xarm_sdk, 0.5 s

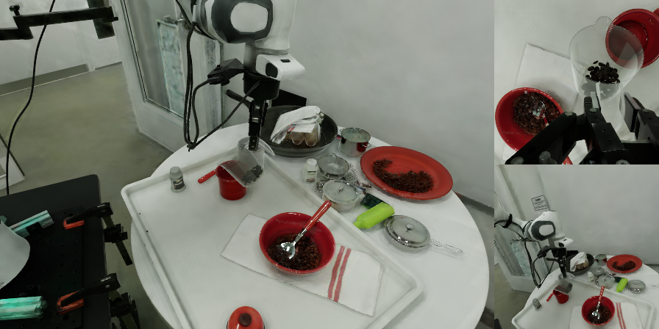R 563 31 207, -15 -8 -99, 53 83 -15, 24. Camera 308 -486 587, 33 72 -61, 91 -42 0
arm.set_servo_cartesian([563.4, 30.9, 206.6, -171.4, -4.6, 146.8])
arm.set_gripper_position(244)

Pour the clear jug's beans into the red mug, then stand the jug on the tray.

arm.set_servo_cartesian([589.5, 39.4, 212.5, -169.4, 3.8, 143.6])
arm.set_gripper_position(0)
